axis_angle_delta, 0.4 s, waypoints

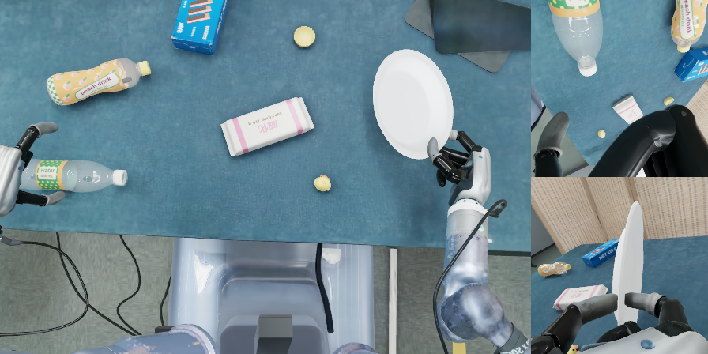R 369 -247 165, 70 70 -14, 62 -70 -35, 2, tips 9 100 101, -4 110 138, -12 77 84, -30 81 77, -49 79 77. L 266 396 181, 39 -53 -75, 90 8 42, 101, tips 7 63 137, 13 155 141, 24 86 75, 39 85 65, 53 88 52. Camera 146 13 849, 19 3 -98, 9 -100 -1

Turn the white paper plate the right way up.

right position: 0.8 1.2 -0.3; rotation: -0.88 -0.22 0.41 34.3; gripper: 0.0; thumb: 0.0 0.0 0.0
